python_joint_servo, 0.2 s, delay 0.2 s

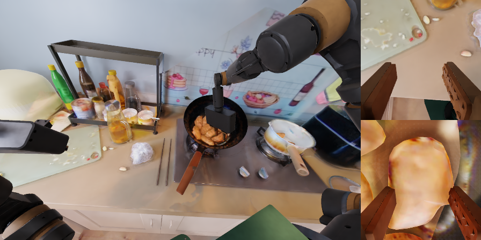R joints 52 109 54 82 24 70 53, 466 -415 83, -28 -23 -93, -93 -16 32, 38. L joints -153 -124 131 -123 10 153 -23, 488 179 204, 44 -16 -88, -34 -94 0, 32. Base. Head -24 42. Camera 183 -20 513, 67 -37 -64, -39 -91 12
right.servo_j([0.916, 1.899, 0.944, 1.429, 0.415, 1.219, 0.920])
right.gripper.move(0.038)
left.servo_j([-2.668, -2.163, 2.286, -2.155, 0.170, 2.673, -0.402])
left.gripper.move(0.032)
base.move(0.000, 0.000, 0.000)
head.move(-0.421, 0.731)

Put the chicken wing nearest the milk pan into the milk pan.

right.servo_j([0.911, 1.896, 0.942, 1.415, 0.411, 1.240, 0.921])
right.gripper.move(0.050)
base.move(0.000, 0.000, -0.001)
head.move(-0.419, 0.734)
